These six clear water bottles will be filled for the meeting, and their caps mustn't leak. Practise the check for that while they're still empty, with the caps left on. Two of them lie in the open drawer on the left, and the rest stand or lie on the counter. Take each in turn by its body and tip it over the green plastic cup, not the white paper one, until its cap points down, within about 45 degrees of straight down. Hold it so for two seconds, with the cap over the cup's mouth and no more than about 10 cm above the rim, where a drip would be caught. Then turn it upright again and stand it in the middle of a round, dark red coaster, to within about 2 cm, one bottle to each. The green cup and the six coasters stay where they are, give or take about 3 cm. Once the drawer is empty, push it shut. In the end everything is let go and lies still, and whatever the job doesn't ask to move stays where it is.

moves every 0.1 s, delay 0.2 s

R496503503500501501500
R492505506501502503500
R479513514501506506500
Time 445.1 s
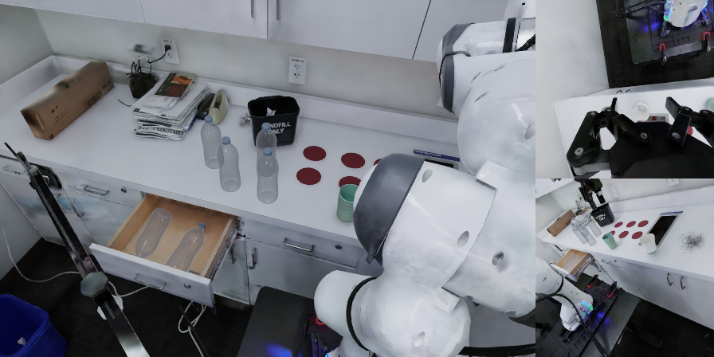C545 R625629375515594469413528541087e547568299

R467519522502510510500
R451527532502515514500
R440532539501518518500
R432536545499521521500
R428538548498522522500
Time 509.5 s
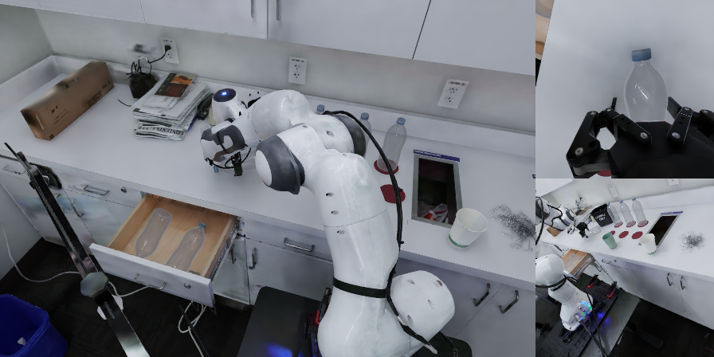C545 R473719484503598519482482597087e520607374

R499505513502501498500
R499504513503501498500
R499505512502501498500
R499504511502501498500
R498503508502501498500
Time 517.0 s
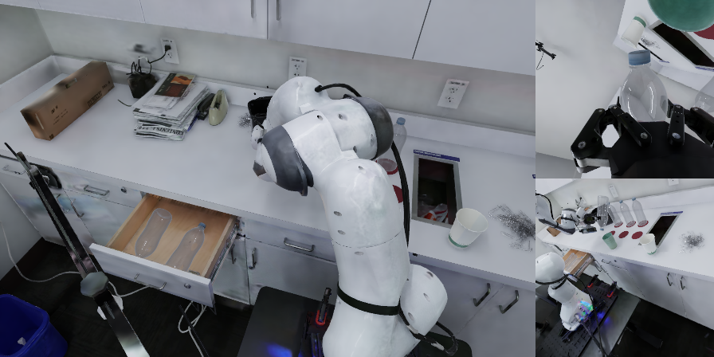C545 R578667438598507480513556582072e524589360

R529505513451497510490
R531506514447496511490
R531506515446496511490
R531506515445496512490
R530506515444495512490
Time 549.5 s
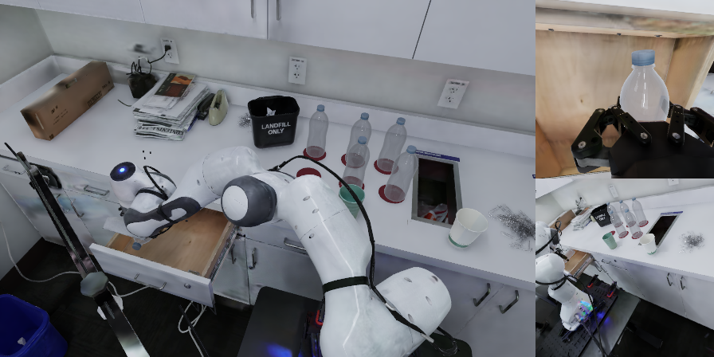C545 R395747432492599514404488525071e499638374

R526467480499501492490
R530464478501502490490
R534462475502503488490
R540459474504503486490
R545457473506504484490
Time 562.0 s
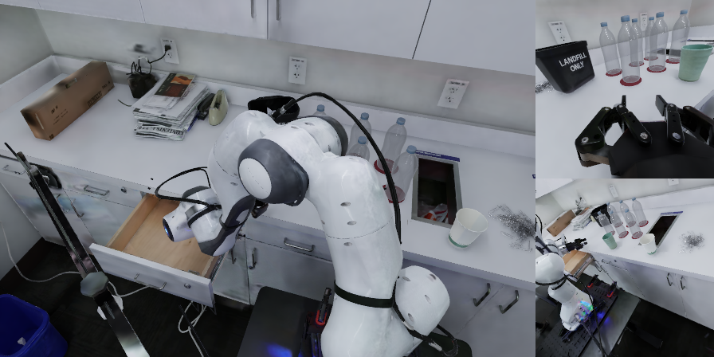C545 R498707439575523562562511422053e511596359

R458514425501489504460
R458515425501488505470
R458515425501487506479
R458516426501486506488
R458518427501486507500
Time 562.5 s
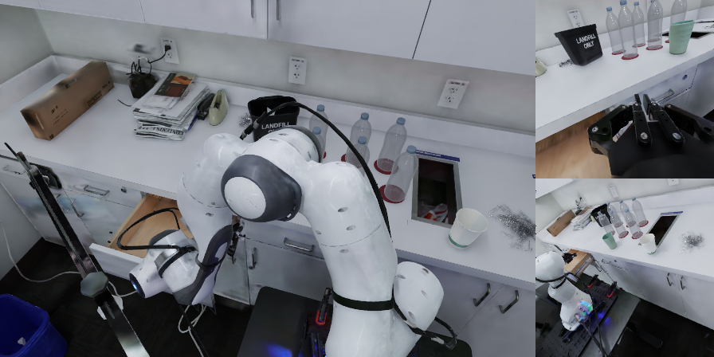C545 R477715410563530572571516432008e502597351

R460519434500486508500
R463520440500487508500
R467521451499488508500
R468523460498488509500
R468525472498488509500
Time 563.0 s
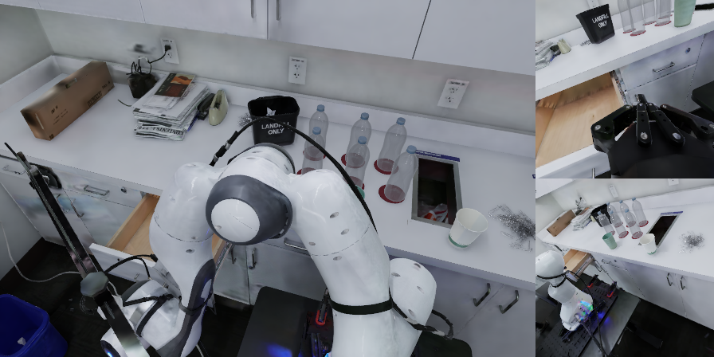C545 R458724382545537581580524445000e494600343

R469526480498489509500
R473527489498490507500
R476527495498492506500
R480526501498493505500
R483525506498494504500
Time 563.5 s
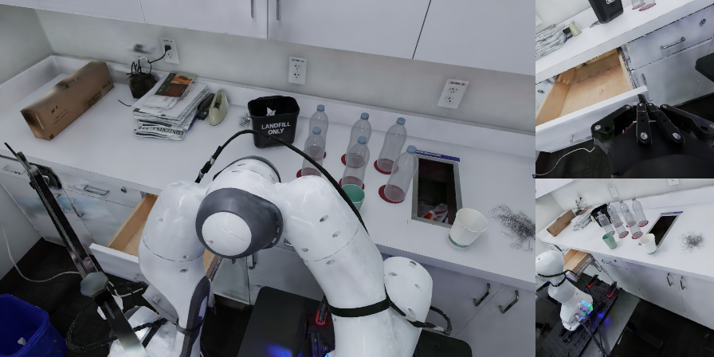C545 R447733370530545584583531454000e489604341

R487523510498495503500
R490521513498496503500
R493518515499497502500
R494517517499497502500
R496515520
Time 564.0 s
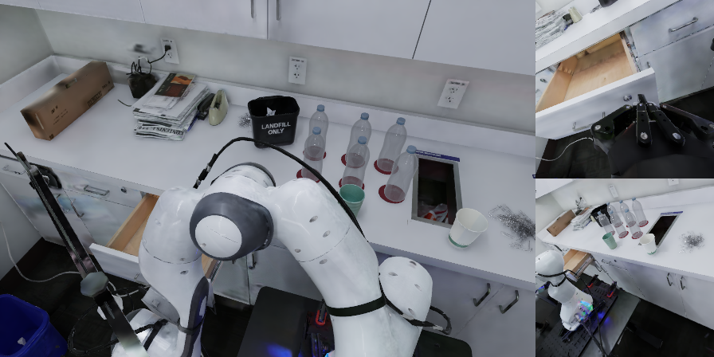C545 R442741371525549584583534456000e487609343

R498515522
R501513527
R503511530500498500500
R507507535501499499500
R509504538
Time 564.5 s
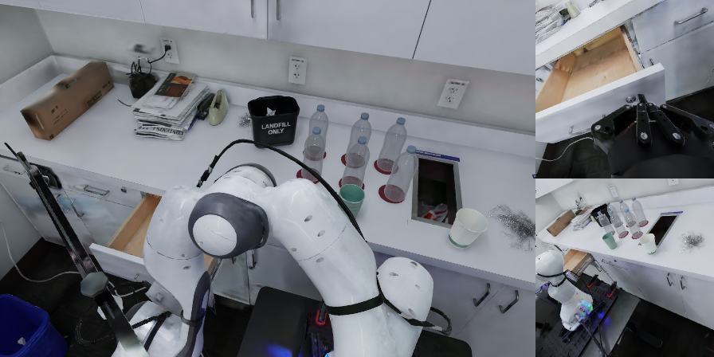C545 R441746377524550583583535456000e487611346

R513502546502499497500
R516501555503500497500
R520500564503500496500
R522500570502500495500
R525500579502500495500
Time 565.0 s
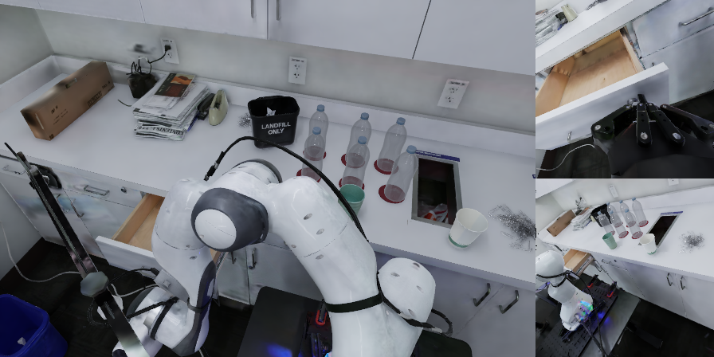C545 R444747389526549583581536454000e489612350

R527500585501499495500
R530499592501499495500
R531499596501499495500
R529499589501499495500
R526499580501498495500
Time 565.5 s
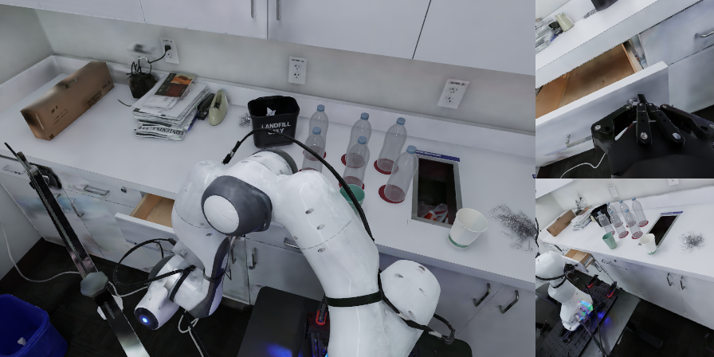C545 R453747415529546584580536452000e494613358

R521499566501497495500
R518499554501497495500
R514499544501497496500
R512500539500497496500
R510500532500496496500
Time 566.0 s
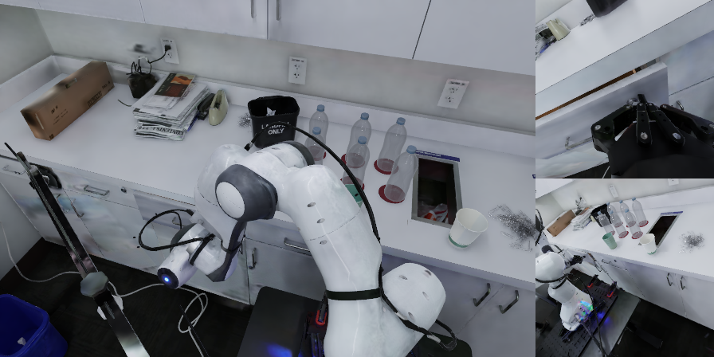C545 R462747440531545584579536451000e500615366

R509500528500496496500
R506500521500496496500
R505500516500496496500
R503500512499496496500
R503499512499496496500
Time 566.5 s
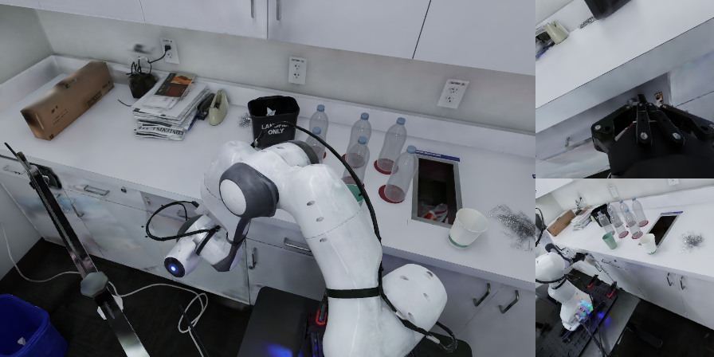C545 R464747447532544584579537451000e502616368

R504499512500496496500
R504499512500496496500
R504499512500497496500
R504498512500497497500
R504498512500498497500
R504498512500498497500
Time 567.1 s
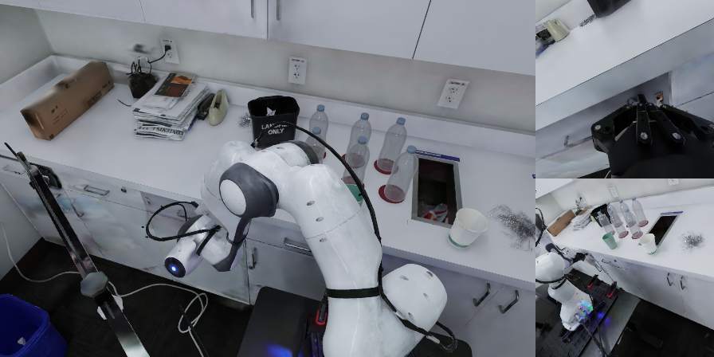C545 R464748447531545584580535452000e502617368

R500496498500498497540
R496493485500498497540
R488488460500498497540
R481482435501498497540
R482479428501499497540
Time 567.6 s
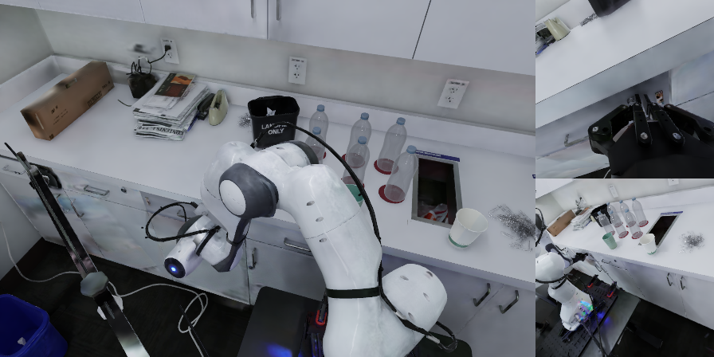C545 R463748446530545584581535452015e501616367

R486475431502499497540
R497477455502500498540
R507481476502500499540
R513485490502501499534
R515487495502501499525
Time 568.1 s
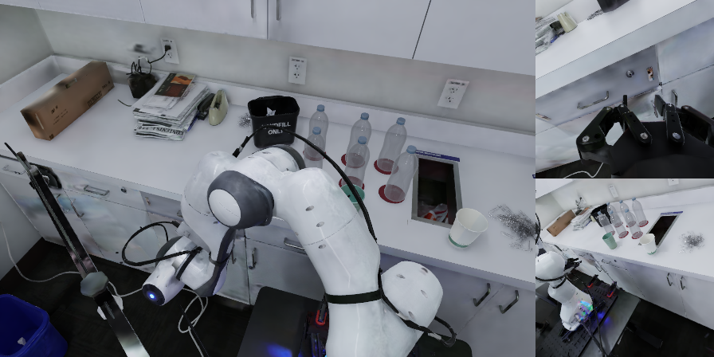C545 R453746426529545584582533454058e496614361

R513488495502501499517
R511488494502501499508
R509489493
R506492494
R502495496
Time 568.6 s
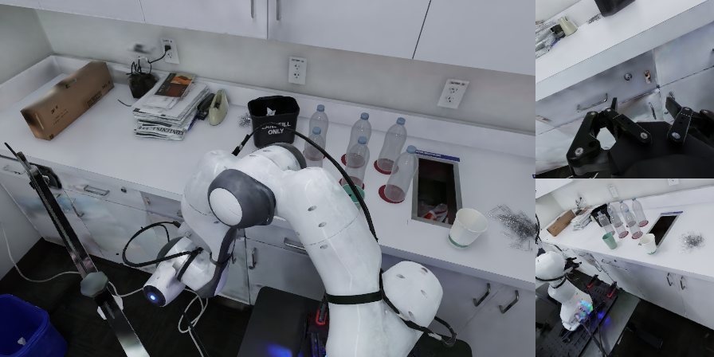C545 R455744426530544585582533453087e496612360

R500498497
R498500498
R498502499
R498502500
R498502501
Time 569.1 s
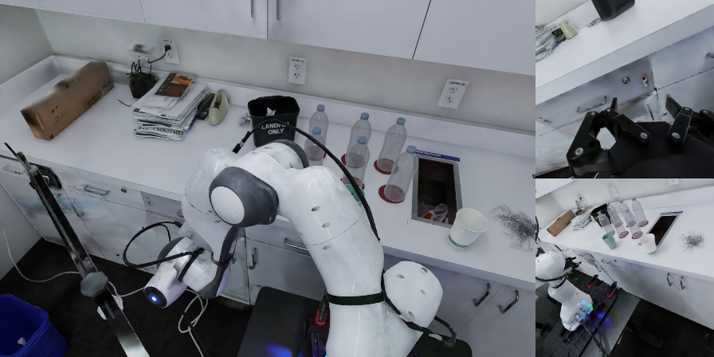C545 R457742424531543585582533453087e497610359

R499502501
R499502501
R499502501
R499502501
R499502501
R499502501
R499502501
R499502501
R499502501
R499502501
R499502501
R499502501
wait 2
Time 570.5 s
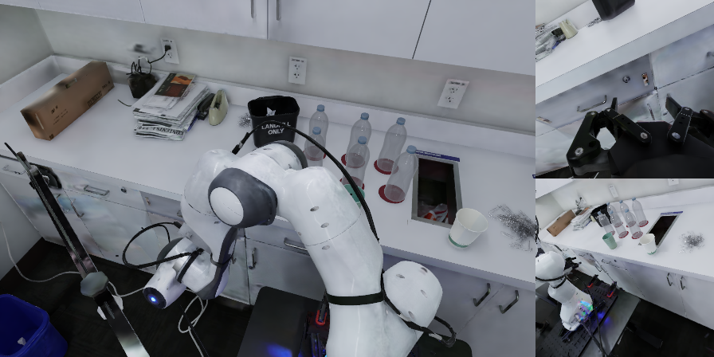C545 R456742424531543585582533453087e497610359

done
